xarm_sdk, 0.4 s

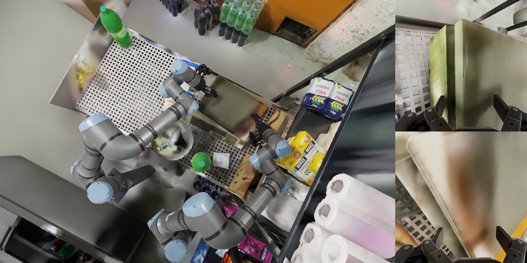R 817 -208 136, 33 49 -81, 30 76 58, 88. L 800 90 132, 15 -58 -80, 1 -81 59, 82. Camera 493 -39 1333, 6 5 -100, 58 -81 -1
right.set_servo_cartesian([817.1, -208.0, 136.2, 144.2, 6.1, 154.3])
right.set_gripper_position(850)
left.set_servo_cartesian([800.0, 90.4, 132.0, 143.4, -6.7, 5.4])
left.set_gripper_position(799)

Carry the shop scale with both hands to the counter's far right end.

right.set_servo_cartesian([816.4, -200.5, 125.9, 143.5, 5.8, 154.7])
left.set_servo_cartesian([800.0, 83.2, 122.8, 142.7, -6.7, 4.9])
left.set_gripper_position(792)
